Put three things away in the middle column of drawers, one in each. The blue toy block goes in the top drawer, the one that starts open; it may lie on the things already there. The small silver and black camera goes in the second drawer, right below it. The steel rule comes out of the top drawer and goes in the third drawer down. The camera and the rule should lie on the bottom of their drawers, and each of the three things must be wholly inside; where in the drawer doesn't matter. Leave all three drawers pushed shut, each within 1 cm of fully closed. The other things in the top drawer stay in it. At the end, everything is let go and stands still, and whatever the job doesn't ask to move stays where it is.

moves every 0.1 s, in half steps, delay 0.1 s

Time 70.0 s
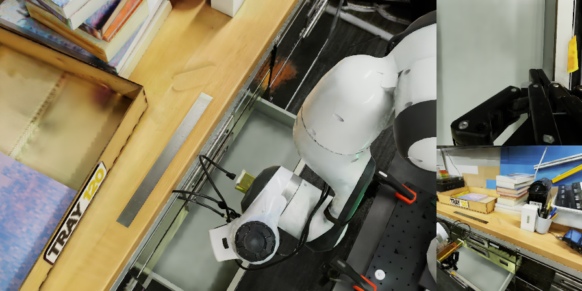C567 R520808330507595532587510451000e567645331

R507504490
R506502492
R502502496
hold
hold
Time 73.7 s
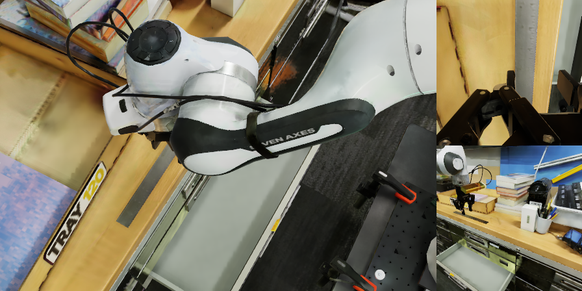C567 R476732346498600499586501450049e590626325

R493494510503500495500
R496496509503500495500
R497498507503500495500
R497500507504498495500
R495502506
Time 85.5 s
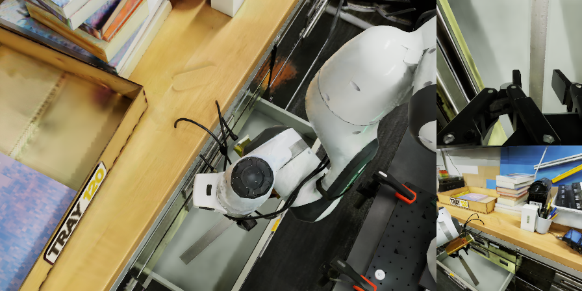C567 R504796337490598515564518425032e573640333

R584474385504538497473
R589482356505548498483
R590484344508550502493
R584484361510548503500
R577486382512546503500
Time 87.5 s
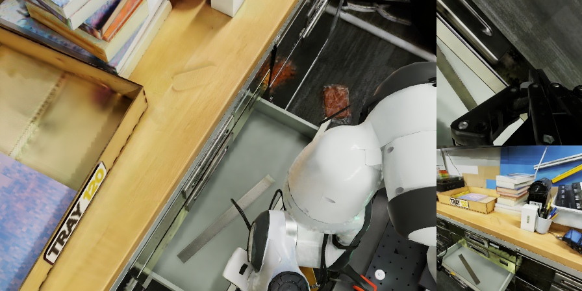C567 R517812302489597524525526406000e560647311

R381508572525498517500
R379510573525500517500
R379510573525500517500
R381510572525498517500
R382510570525498517500
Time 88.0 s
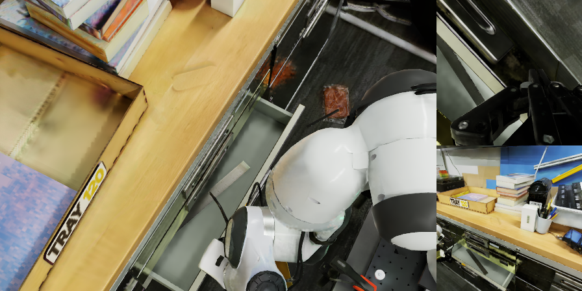C567 R500813313480592534522538410000e557651310

R385510569525500517500
R388510568525500517500
R403510560524500516500
R419510550521500512500
R443510535516500508500e481534502
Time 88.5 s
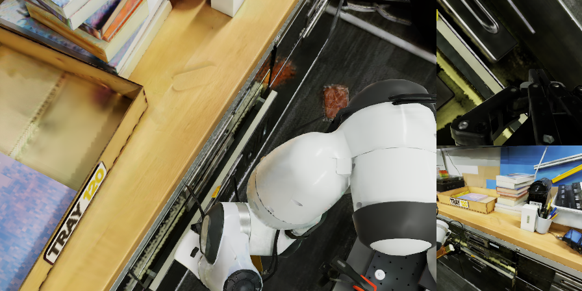C567 R483813323472586543519549415000e553657310

R463508522511500505500e488524503
R478508514509500504500
R484506510508500502500
R487504509506502501500
R487504509506502501500
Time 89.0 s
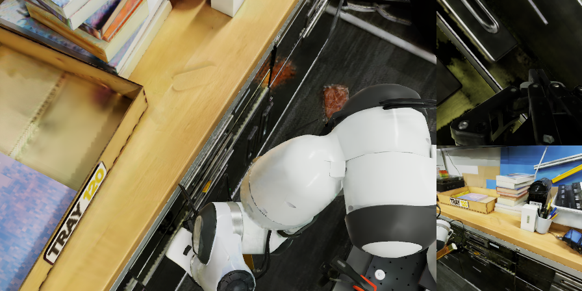C567 R479814325470584545518552416000e552660310

R488504507
R490504506
R496504505
hold
hold
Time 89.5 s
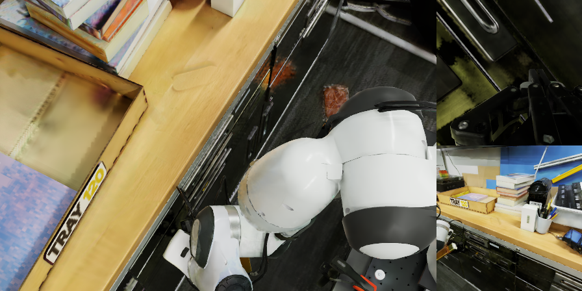C567 R478814326469582548517554418000e551661310

hold
R499496502
R499496502
R499496502
R499496502
R499496502
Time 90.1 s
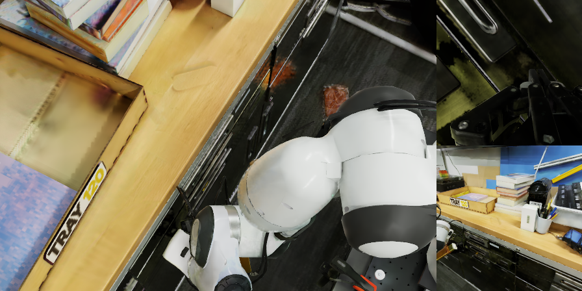C567 R478815326470583548517554417000e551661310

R499496502
R499496502
R520492490500498500540
R540488477500500500540
R568476464500500500536
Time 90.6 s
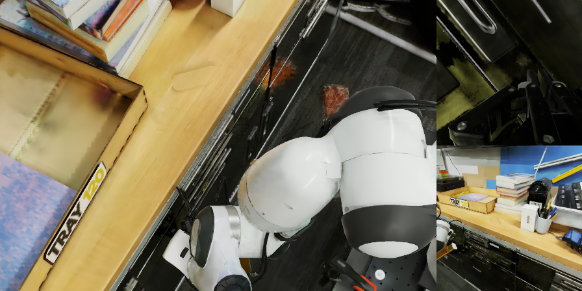C567 R478815326470583547517554417009e551661310

R594464452500500500527
R602454449500500500540
R599450450500500500540
R592442460500500500539
R587436466498500499530
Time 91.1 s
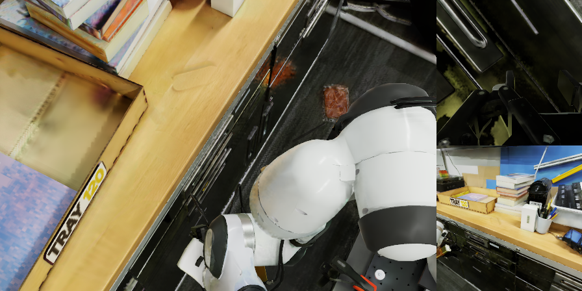C567 R487811320471583547518553417054e555654308

R593410473497502496522
R599386479495504493512
R598376480494504488500
R595376483494502488500
R584402483494500490500
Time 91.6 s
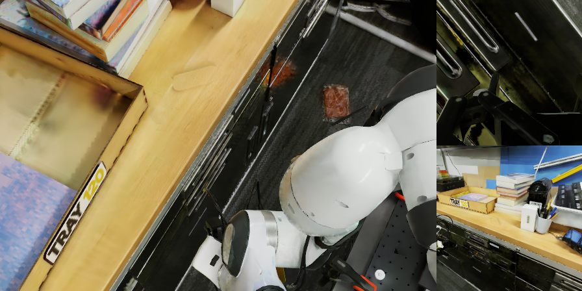C567 R495798318474584547518552417080e563643307

R576428485493498492500
R564460486495498493500
R553484486494500495500
R544496481494500495500
R540502481493500497500
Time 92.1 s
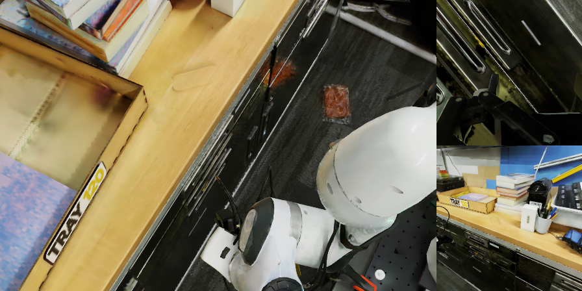C567 R501784319477585547519551416080e576632308

R535504482495500497500
R534502481495498497500
R528500483
R519498487
R510496494
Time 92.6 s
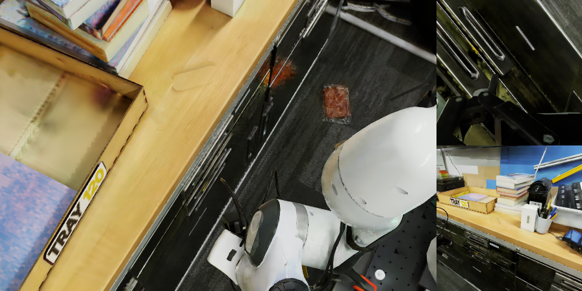C567 R505785317478586545521550416080e577631308

hold
hold
R497502501
R497504501
R497504501
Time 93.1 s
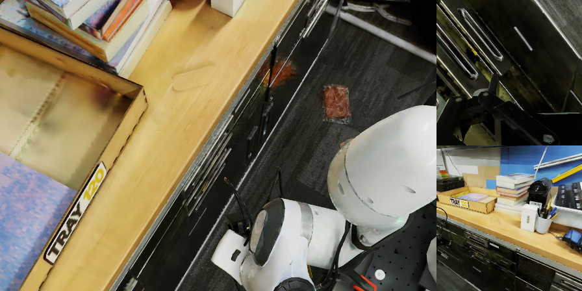C567 R506784316478587545521549415080e578630308

R497504501
R496504500
R496504500
R496504500
R496504500
R496504500
R496504500
R496504500
R496504500
R496504500
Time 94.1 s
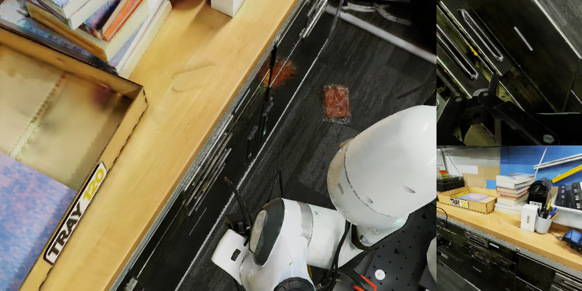C567 R506784316478587545521549415080e578630308

hold
hold
hold
hold
hold
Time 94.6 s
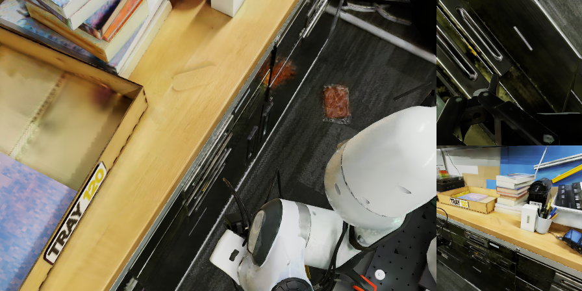C567 R506785316478587544521549415080e577631308

done
